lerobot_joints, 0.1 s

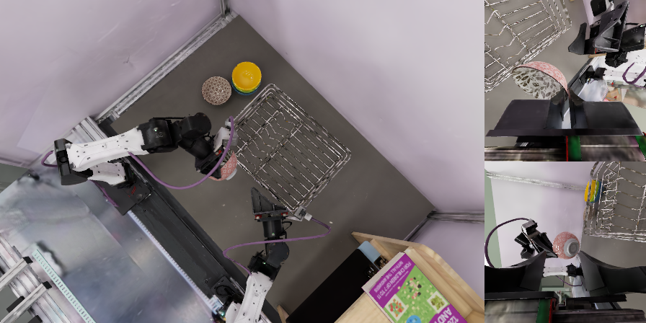R joints 18 77 31 47 -34 83, 311 -67 242, 60 80 0, 8 -6 -99, 75. L joints -27 82 77 -41 36 -20, 266 50 257, 24 -78 -58, -45 -62 64, 6. Camera 238 -79 1199, 11 11 -99, 73 -68 0
{"right_j1.pos": 18.4, "right_j2.pos": 77.2, "right_j3.pos": 30.7, "right_j4.pos": 46.6, "right_j5.pos": -34.5, "right_j6.pos": 83.4, "right_grip.pos": 84, "left_j1.pos": -26.9, "left_j2.pos": 81.8, "left_j3.pos": 77.4, "left_j4.pos": -41.4, "left_j5.pos": 35.7, "left_j6.pos": -20.2, "left_grip.pos": 7}

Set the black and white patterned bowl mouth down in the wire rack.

{"right_j1.pos": 19.5, "right_j2.pos": 80.9, "right_j3.pos": 30.8, "right_j4.pos": 53.8, "right_j5.pos": -34.8, "right_j6.pos": 89.5, "right_grip.pos": 84, "left_j1.pos": -24.7, "left_j2.pos": 78.5, "left_j3.pos": 74.6, "left_j4.pos": -30.0, "left_j5.pos": 43.1, "left_j6.pos": -22.2, "left_grip.pos": 0}
